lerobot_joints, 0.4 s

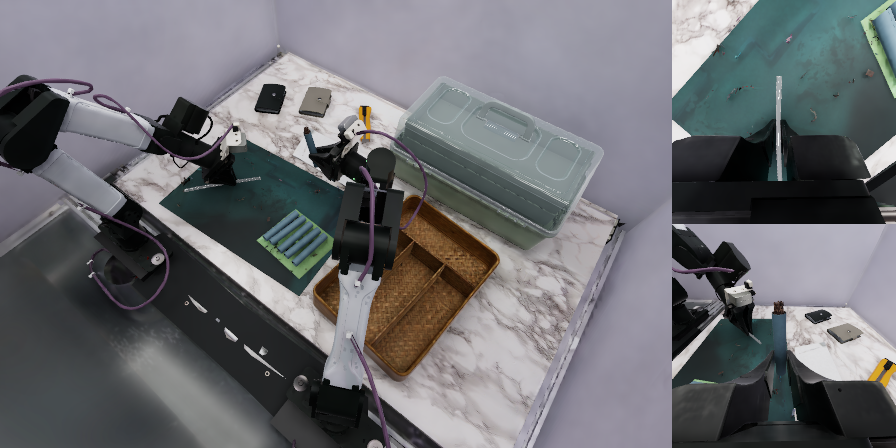R joints 27 135 76 73 -65 11, 401 69 139, -4 99 11, 100 4 2, 17. L joints 1 79 26 -2 28 32, 273 254 25, 52 -45 -73, -64 -77 2, 6. Camera -58 -349 831, 41 32 -85, 62 -79 0
{"right_j1.pos": 26.7, "right_j2.pos": 135.2, "right_j3.pos": 76.0, "right_j4.pos": 73.3, "right_j5.pos": -65.4, "right_j6.pos": 11.2, "right_grip.pos": 21, "left_j1.pos": 0.7, "left_j2.pos": 78.7, "left_j3.pos": 25.8, "left_j4.pos": -1.8, "left_j5.pos": 27.8, "left_j6.pos": 31.6, "left_grip.pos": 7}

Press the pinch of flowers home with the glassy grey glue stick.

{"right_j1.pos": 26.7, "right_j2.pos": 135.2, "right_j3.pos": 76.0, "right_j4.pos": 73.3, "right_j5.pos": -65.4, "right_j6.pos": 11.2, "right_grip.pos": 12, "left_j1.pos": -6.1, "left_j2.pos": 70.5, "left_j3.pos": 42.5, "left_j4.pos": -29.1, "left_j5.pos": 18.4, "left_j6.pos": 44.9, "left_grip.pos": 0}
